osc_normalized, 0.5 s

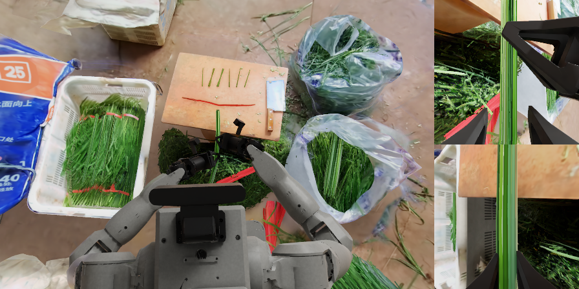R 515 -60 73, 48 60 -64, -8 -70 -71, 16. L 435 -38 75, 44 -66 -61, -7 -70 71, 38. Camera 40 -33 1367, 33 -1 -94, -5 -100 0

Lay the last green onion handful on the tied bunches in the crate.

[0.000, 0.000, 0.000, 0.000, 0.000, 0.000, 0.75, 0.027, -0.036, -0.044, 0.000, 0.000, 0.000, 0.26]
